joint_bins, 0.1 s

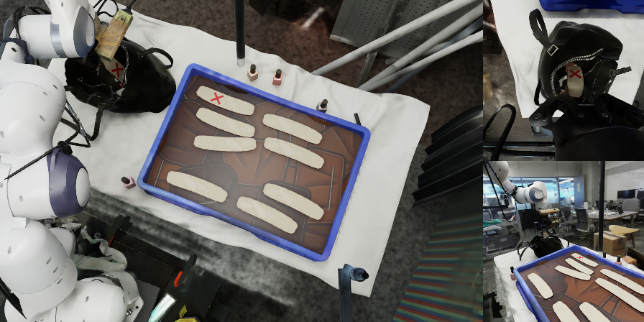R joints 16 28 5 -94 -1 121 -67, 630 243 160, -2 1 -100, -100 4 2, 41. Camera 229 -324 1272, 21 7 -97, 33 -95 0

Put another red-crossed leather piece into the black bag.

127 129 128 126 128 130 128 73
